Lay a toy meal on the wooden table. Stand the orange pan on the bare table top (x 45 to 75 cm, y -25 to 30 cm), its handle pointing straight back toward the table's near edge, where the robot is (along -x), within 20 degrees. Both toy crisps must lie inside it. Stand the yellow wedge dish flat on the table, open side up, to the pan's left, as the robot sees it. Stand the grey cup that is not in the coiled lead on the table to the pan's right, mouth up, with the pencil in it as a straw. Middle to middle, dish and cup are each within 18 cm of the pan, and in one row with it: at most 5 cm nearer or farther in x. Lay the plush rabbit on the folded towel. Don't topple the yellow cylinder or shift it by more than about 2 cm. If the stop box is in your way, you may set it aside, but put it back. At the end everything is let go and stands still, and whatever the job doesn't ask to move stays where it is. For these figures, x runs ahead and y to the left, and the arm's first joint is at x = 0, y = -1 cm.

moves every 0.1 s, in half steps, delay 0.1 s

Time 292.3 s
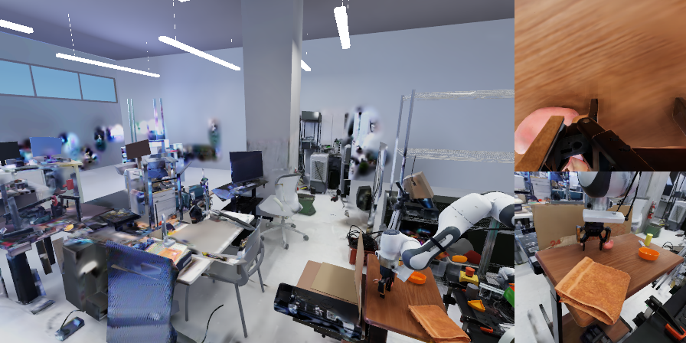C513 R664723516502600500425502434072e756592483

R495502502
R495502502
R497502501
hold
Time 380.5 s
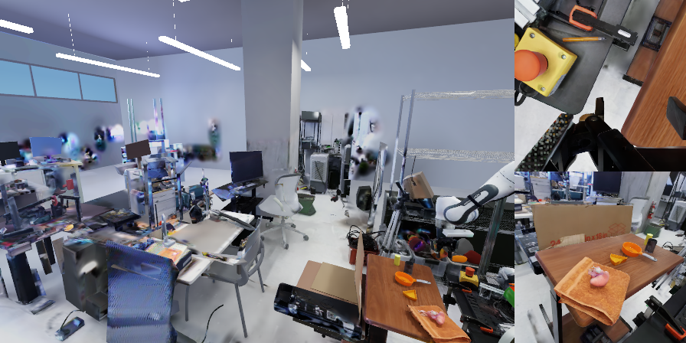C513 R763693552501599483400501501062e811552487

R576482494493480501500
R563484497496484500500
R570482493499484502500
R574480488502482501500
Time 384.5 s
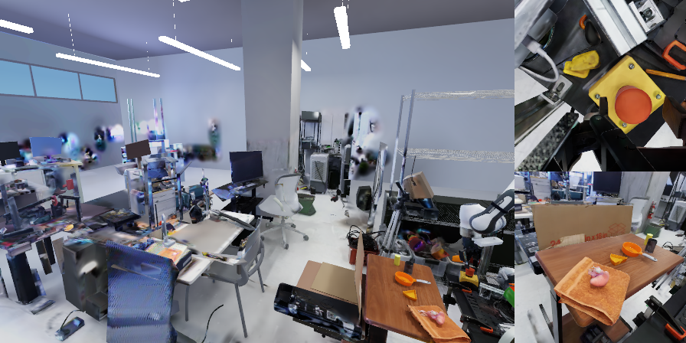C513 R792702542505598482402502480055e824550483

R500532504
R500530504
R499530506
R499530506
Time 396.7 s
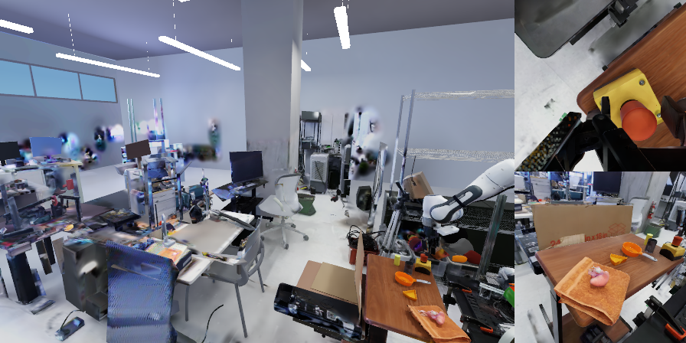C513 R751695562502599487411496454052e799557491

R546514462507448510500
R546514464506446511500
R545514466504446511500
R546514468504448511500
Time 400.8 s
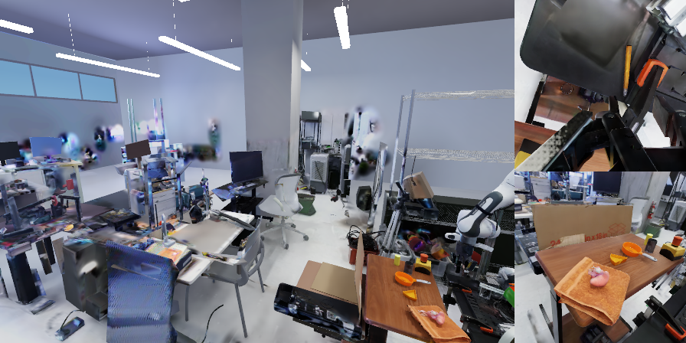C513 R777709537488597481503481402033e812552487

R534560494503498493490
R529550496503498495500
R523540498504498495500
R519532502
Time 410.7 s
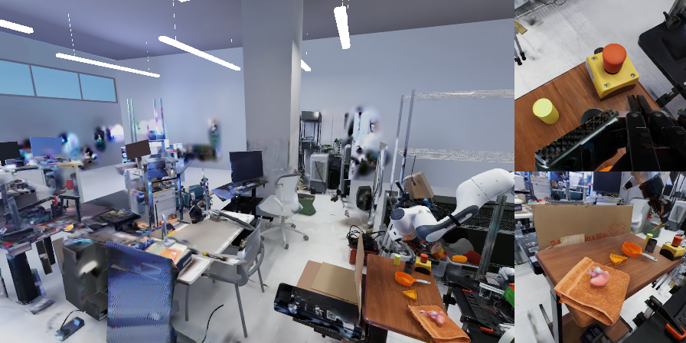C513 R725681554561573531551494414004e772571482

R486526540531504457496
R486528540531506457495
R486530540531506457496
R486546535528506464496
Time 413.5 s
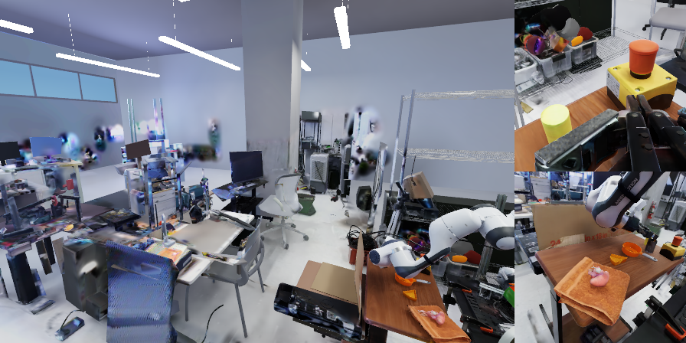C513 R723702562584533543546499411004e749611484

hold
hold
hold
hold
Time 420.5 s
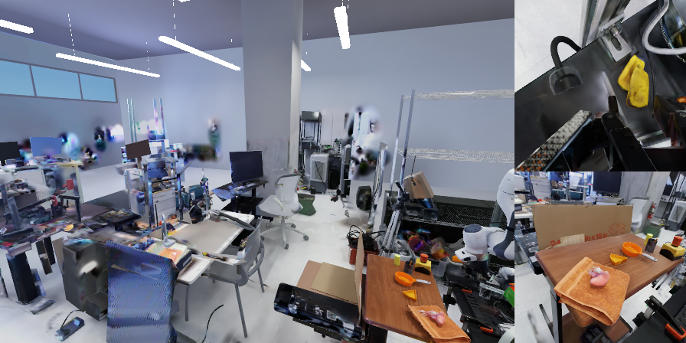C513 R805719536535594505550486414039e806555492

hold
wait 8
R505502498
R510508498
R513512495
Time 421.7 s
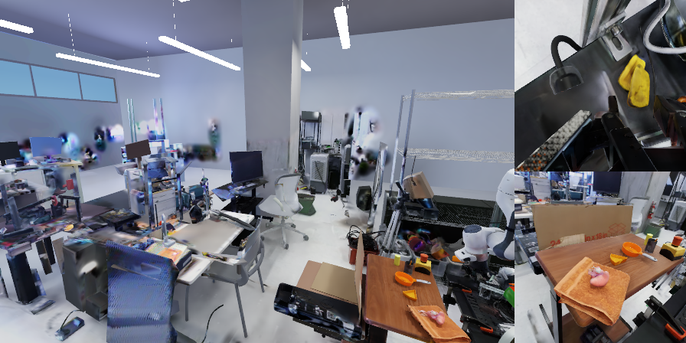C513 R804720536535594505550486414039e806555493

R518516495
R520516494
R520516494
R518514495
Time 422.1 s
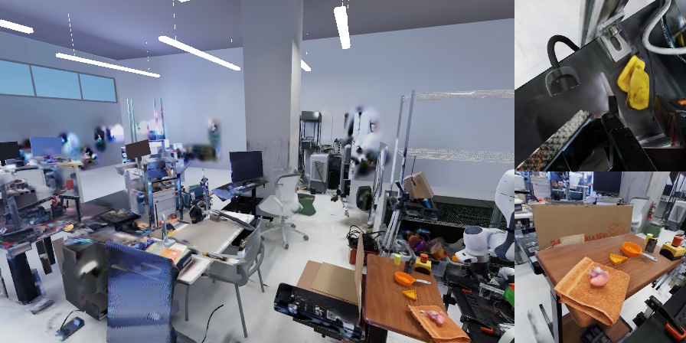C513 R805721535535593506550486415039e804556494

R518512495
R517510497
R515510496
R515508496
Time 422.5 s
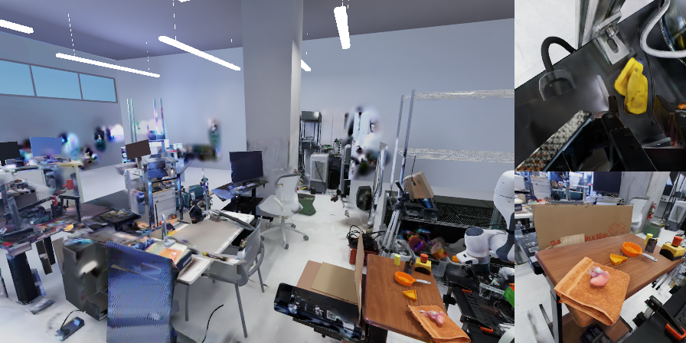C513 R807723535535593506550486415039e802557495

R515508496
R515508496
R514508498
R512508497
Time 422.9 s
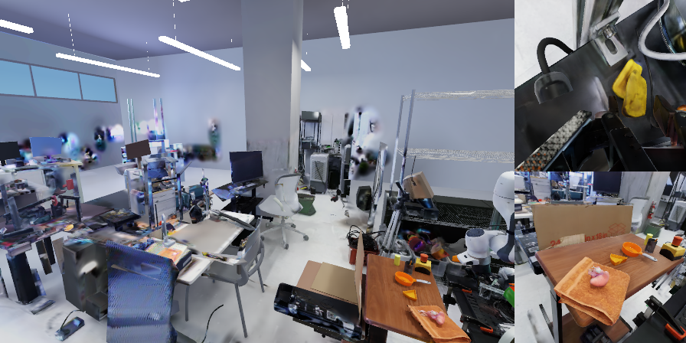C513 R808724535535593505550486415039e801558496

R512506497
R512504497
R512502499
R512502499
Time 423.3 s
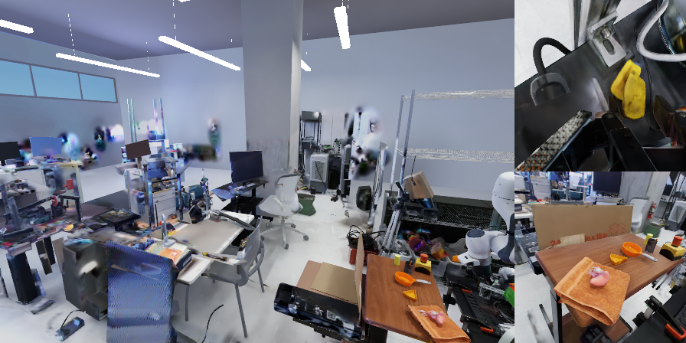C513 R808725534535593505550486415039e800559496

R509502500
R509502500
R507500499
R505500498
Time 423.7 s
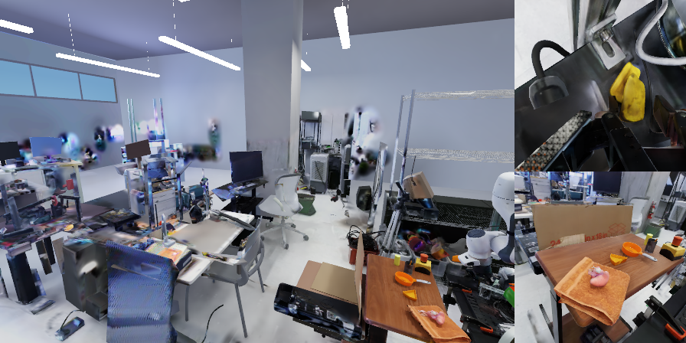C513 R809725534535593505550486414039e800559497

hold
hold
hold
hold
R500500500500500500461
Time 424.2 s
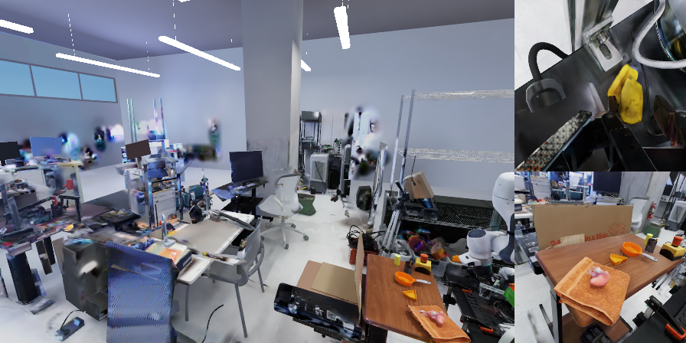C513 R809725534535594505549486414039e800559497

R500500500500500500461
R500500500500500500464
R500500500500500500475
R500500500500500500484
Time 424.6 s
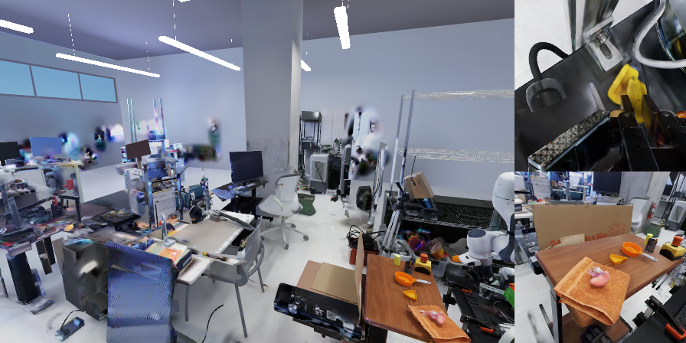C513 R809725534535594505549486414014e800559497

R501502498498500499488
R503504495499498497493
R503506493
R504506491
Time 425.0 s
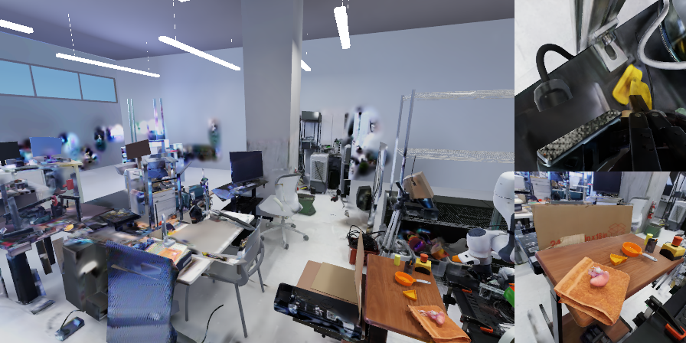C513 R809724535534594506549488414000e801558496

R504506491
R504506491
R504506491
R504506491
R504506491
R504506491
R504506491
R504506491
R504506491
R504506491
R504506491
R504506491
R504506491
R504506491
R504506491497500496539
R504506491497500496539
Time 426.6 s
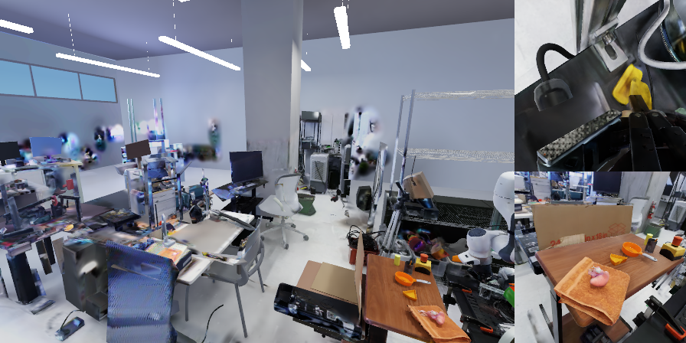C513 R809724535534594506550487414002e801558496

R504506491497500496536
R504506491497500496526
R502504496499500497516
R498502499500500500507
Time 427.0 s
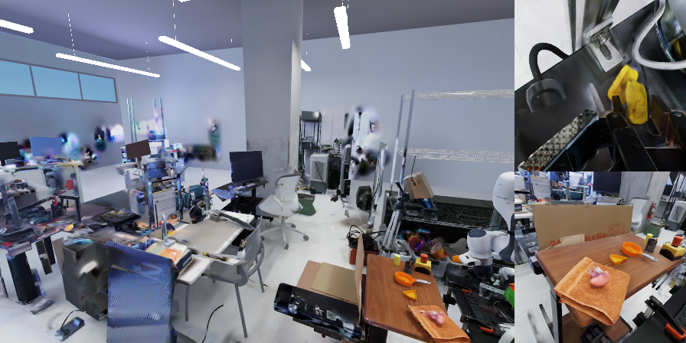C513 R810725534535594505550486414036e800559497

hold
R496498503
R496498503
R496498503
R496498503
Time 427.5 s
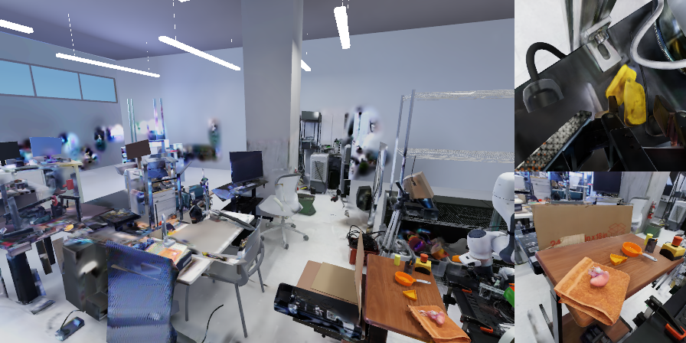C513 R810725534535593505550486414039e800559497

R496498503
R496498503
R496498503
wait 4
R492488503
R484478506
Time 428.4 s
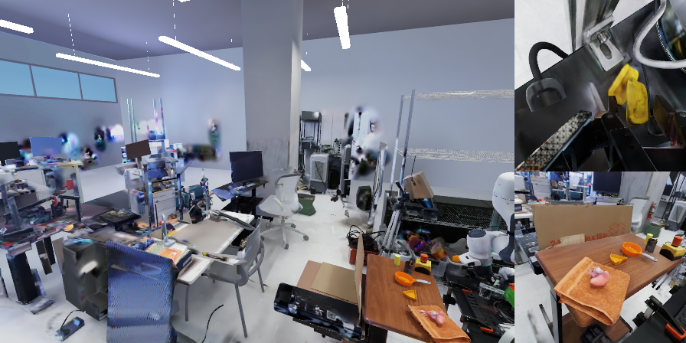C513 R809725534535594505550486414039e800559497

R476468509
R473458510
R473454511
R473452511498498495500
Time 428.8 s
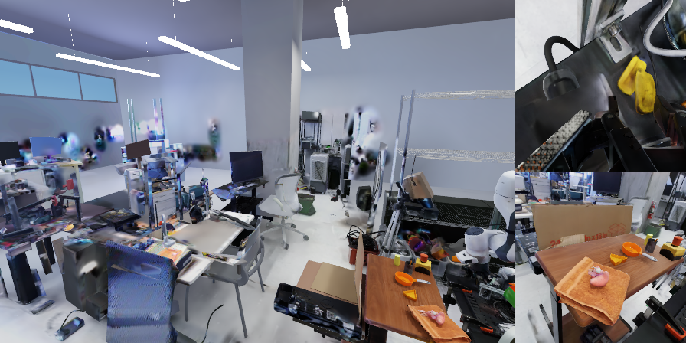C513 R805722536534594505549487414039e803557495

R482462505498498495500
R493474501
R502486496
R507492494496498494500
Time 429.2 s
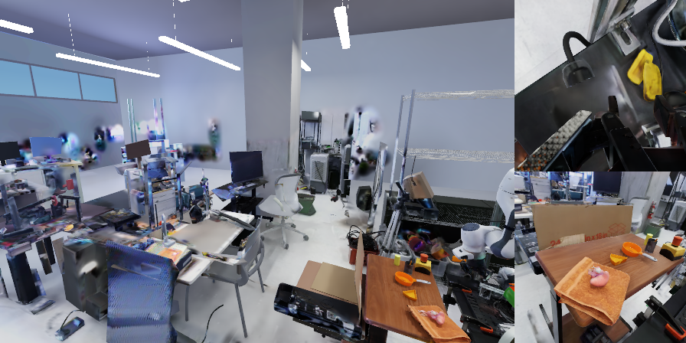C513 R801718538534594506549488414039e807555491

R508494493496498494500
R507494494
R505494498
R503494499
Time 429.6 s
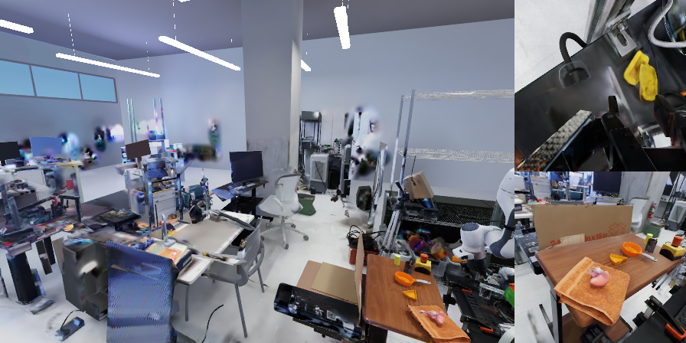C513 R802717537535593505549486414039e808554491

R500496500
hold
hold
hold
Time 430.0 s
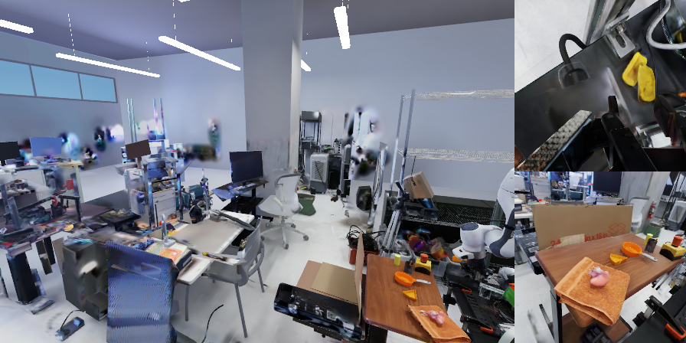C513 R802717537536593505550485414039e808554491

hold
R518498500505504494495
R534494498509506486495
R541500497511506485500
R541506497511506485500
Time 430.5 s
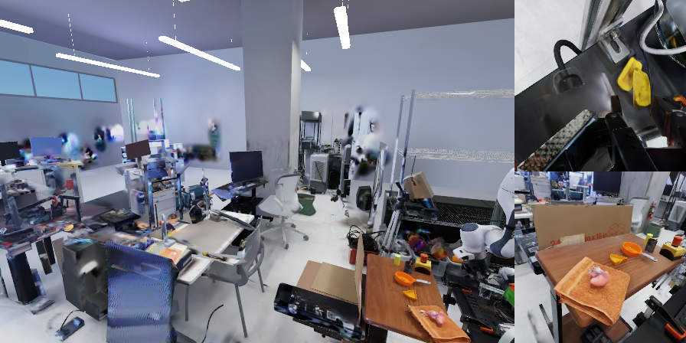C513 R805716536540592505548484414034e808554491

R531516495509504491500
R526524492505504494500
R519530491
R517532492
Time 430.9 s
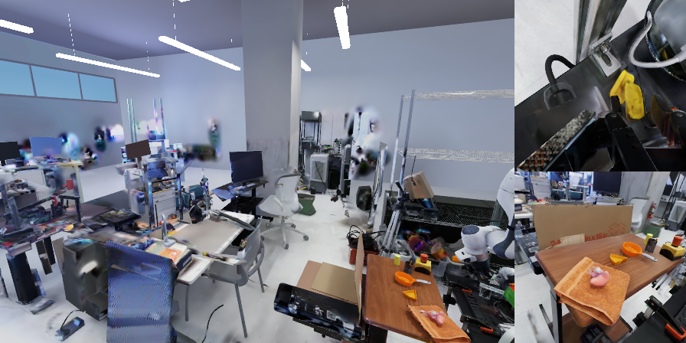C513 R808717536544589507546484412034e807554491

R511532494
R508532497
R507532499
R507530499
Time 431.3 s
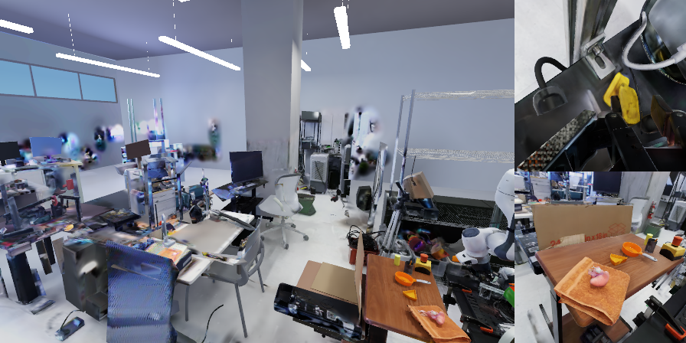C513 R810719534546589507545483412034e804556492

R506528501
R505526503
R503524504
R503524504
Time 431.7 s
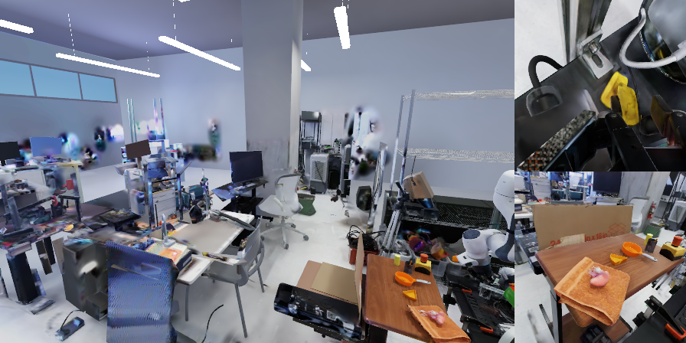C513 R810721534546589507545483412034e802557493

R503522504
R505524504
R505524504
R505524504
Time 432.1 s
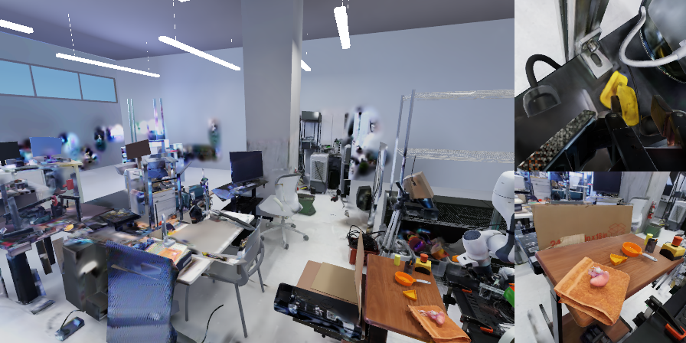C513 R811722533546589507545483412034e801557494

R505522504e480514519
R503518504e485514517
R502518505
R501516503
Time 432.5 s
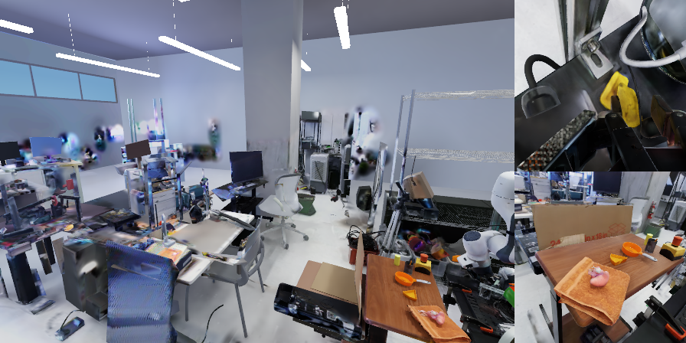C513 R811723533546588507545484412034e800558495

R503516504
R502516501
R502512501
R500508500
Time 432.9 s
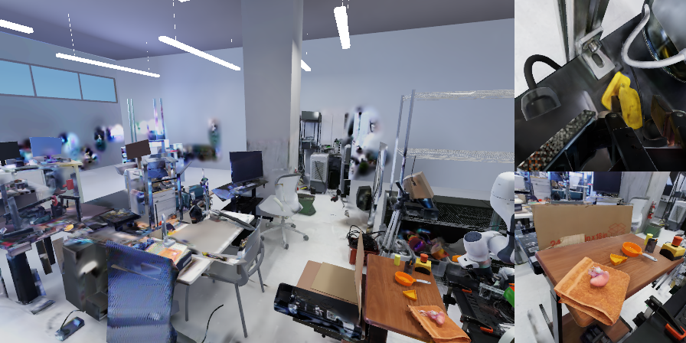C513 R811724534545589508545485412034e799559496

hold
hold
hold
hold
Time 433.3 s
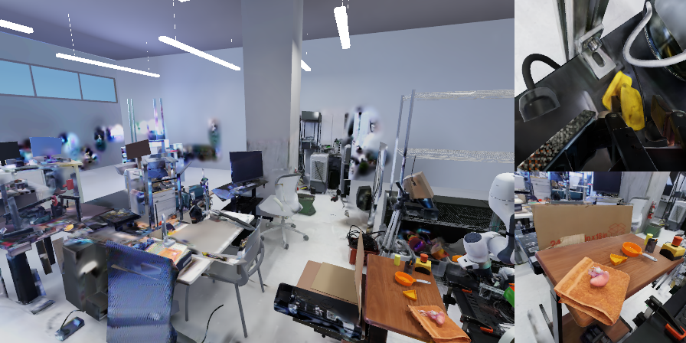C513 R811725534545589508545485412034e798560497

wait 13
R500496500499500502465
R501498498500500500465
R503498499500500500469
R504498497500500500479
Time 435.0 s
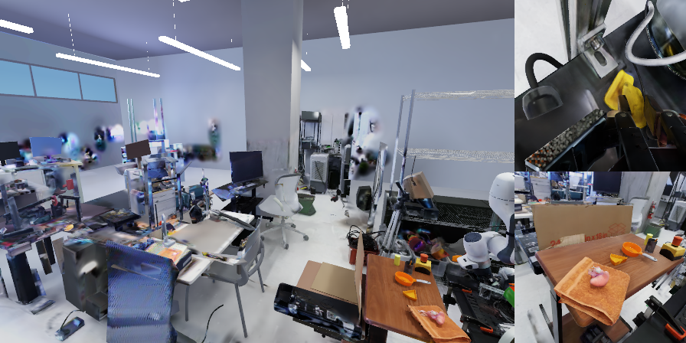C513 R811725534544589508545486412016e798559497

R504500495500500500488
R508504493498500499495
R511508490
R508506493
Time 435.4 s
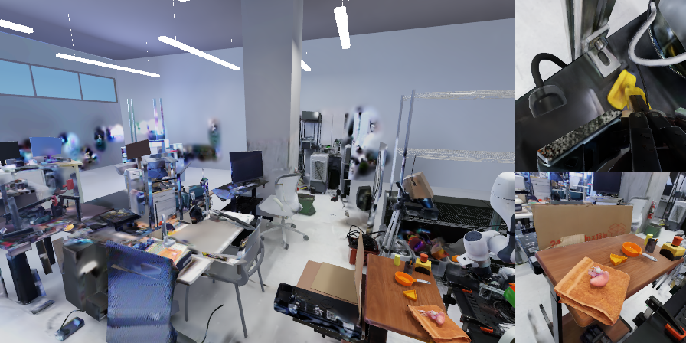C513 R810724535543590509546487412000e799559496

R507506494
R507506494
R507506494
R507506494
R507506494
R507506494
R507506494
R507506494
R507506494
R507506494
R507506494
R506506496
R506506496
R499506502
R489506508
R482508516
R471508524
R462508533
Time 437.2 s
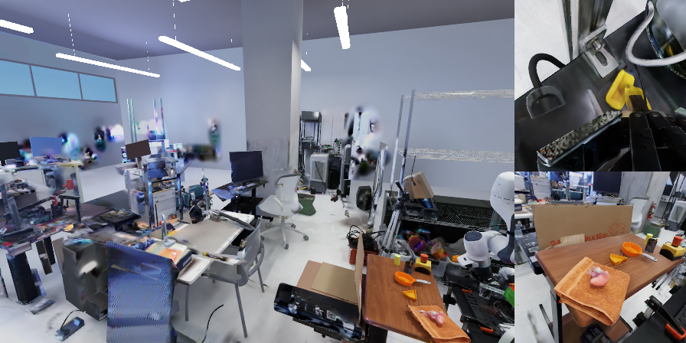C513 R810724534544590508545486412000e799559496

R457508540
R458508542
R461508541
R462506539
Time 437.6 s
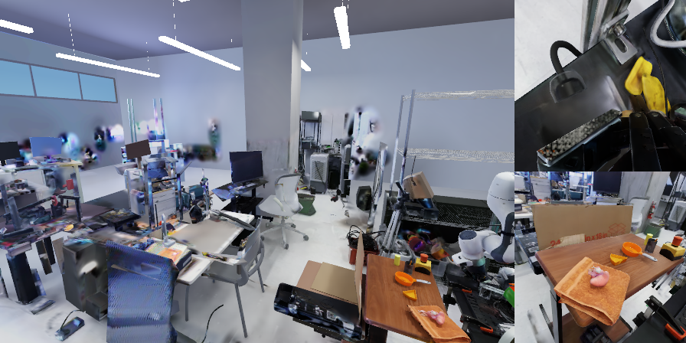C513 R804724538542590508545487412000e798560496

R461506537
R470504530
R470506526
R472506522
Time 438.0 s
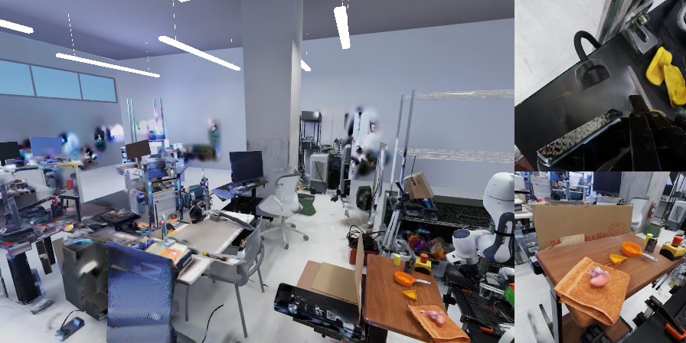C513 R799724541542590509545487412000e796561497

R472506522
R478504518
R478504518
R479504517
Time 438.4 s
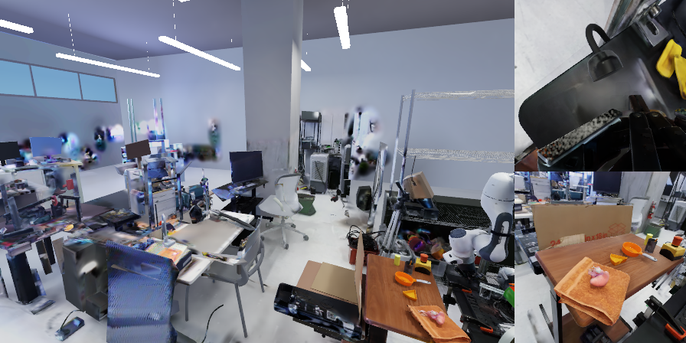C513 R796724543543590509545487412000e794561497

R476504518
R476506518
R479506517
R484506515
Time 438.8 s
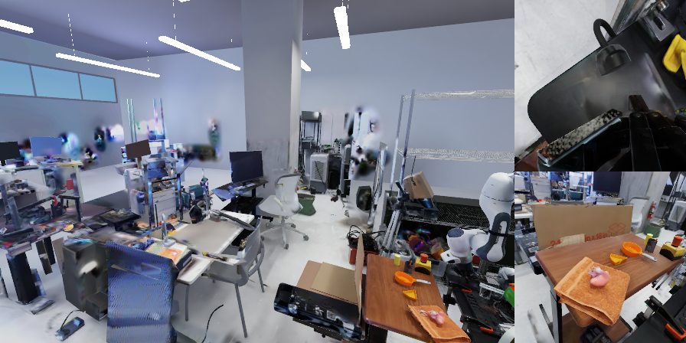C513 R794724544543590509545487412000e794562497

R488506512
R491506509
R491504509
R492504507
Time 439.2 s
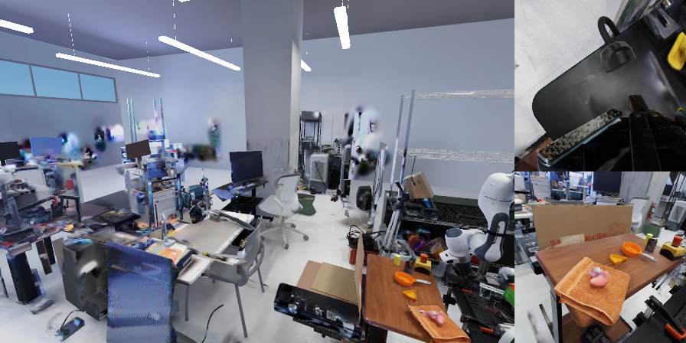C513 R793724544543590509545487412000e793562498

R495504506
R498502504
hold
hold
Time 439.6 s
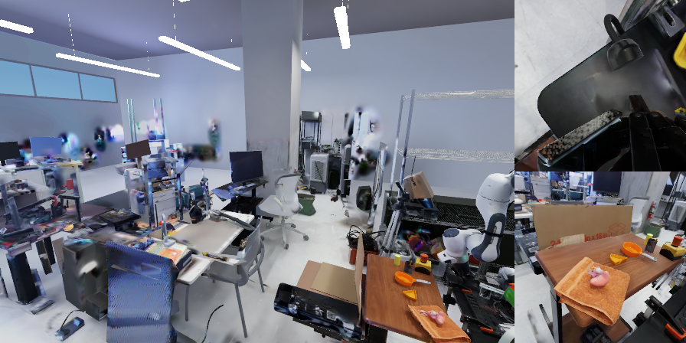C513 R792725546544589508545486412000e792563498

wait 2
R507482494
R514468489498500499500
R527460480487496500500
R541454469476494500500
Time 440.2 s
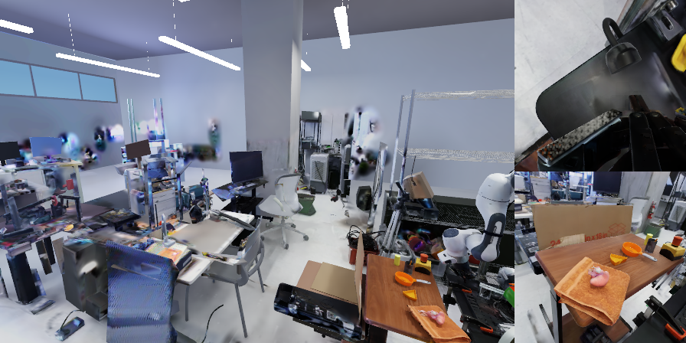C513 R793724545546589507545484412000e793563498

R553458457464492501500
R561464449458492500500
R557472449460492501500
R552480451464492501500
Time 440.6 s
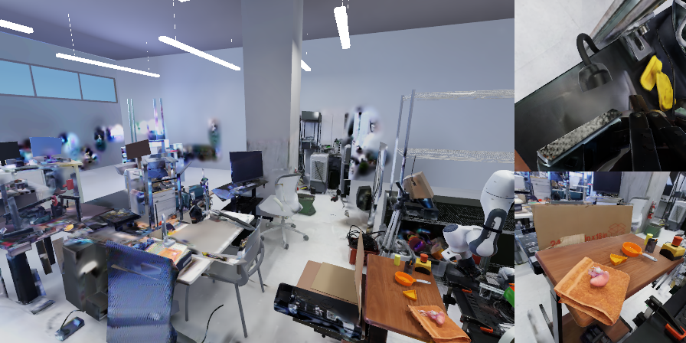C513 R801720541548588493547467418000e798560498

R539488459473494501500
R530492463479496501500
R521498470487498500500
R516504475491498500500
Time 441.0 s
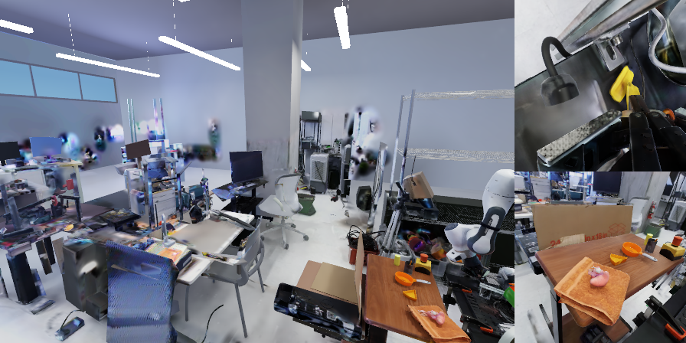C513 R808719537549585481549455425000e801560499

R514508480
R512512484
R511514485
R508514488
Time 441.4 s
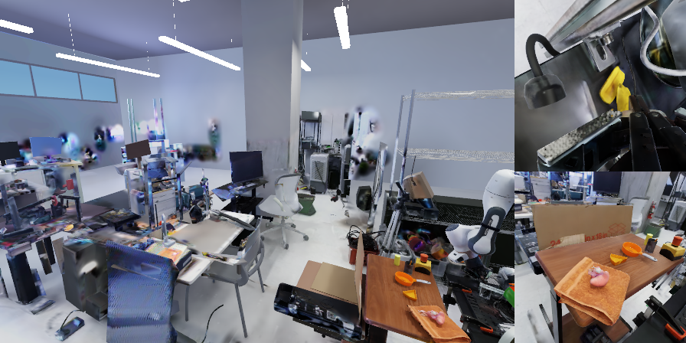C513 R810720534550584479549453427000e801560500

R507514490
R503514493
R503516493
R503516495504500506500
